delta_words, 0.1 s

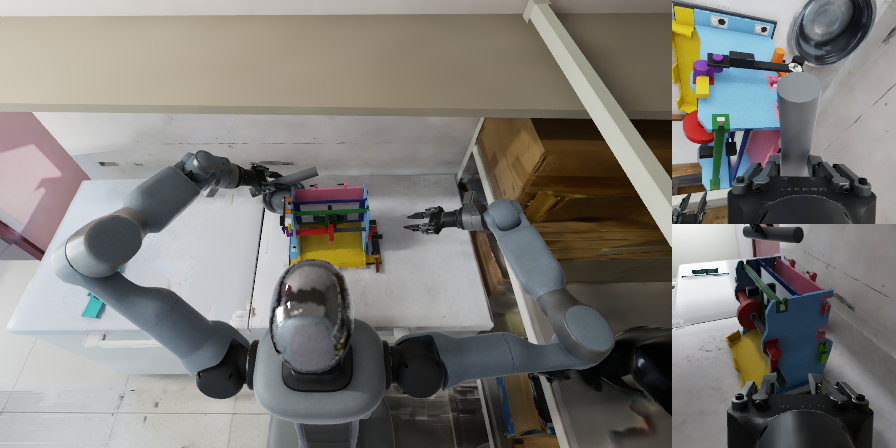R 230 952 650, -78 55 30, 36 0 93, 39. L -177 859 750, 66 62 43, -35 -25 90, 31. Camera 1177, -1 83 56, 100 1 0

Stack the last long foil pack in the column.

R open 1 L right 34 up 4 tipaway 1 cw 4 tipleft 1 close 7
